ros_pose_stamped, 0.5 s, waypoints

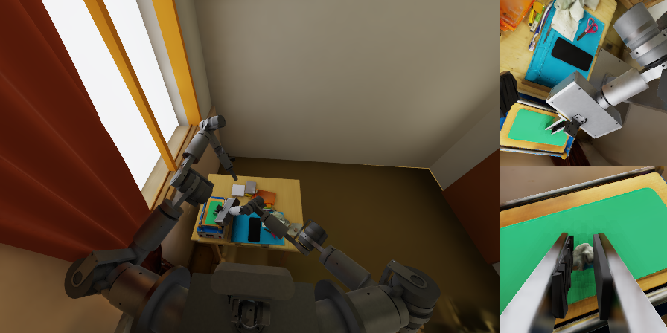R 479 249 140, 25 69 -68, 94 -34 0, 13. L 571 138 418, -28 -45 -85, -81 -35 46, 96. Camera -103 4 1277, 65 4 -76, 8 -100 1
right_pose: {position: {x: 0.4789, y: 0.2495, z: 0.1402}, orientation: {x: -0.752, y: -0.525, z: -0.326, w: 0.228}}
right_gripper: {position: 0.0132}
left_pose: {position: {x: 0.5708, y: 0.1383, z: 0.4182}, orientation: {x: 0.823, y: -0.496, z: -0.004, w: 0.277}}
left_gripper: {position: 0.0957}

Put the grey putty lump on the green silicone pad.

right_pose: {position: {x: 0.4783, y: 0.2493, z: 0.1322}, orientation: {x: -0.752, y: -0.526, z: -0.326, w: 0.228}}
right_gripper: {position: 0.0000}
left_pose: {position: {x: 0.5707, y: 0.1382, z: 0.4181}, orientation: {x: 0.823, y: -0.496, z: -0.004, w: 0.277}}
left_gripper: {position: 0.0960}
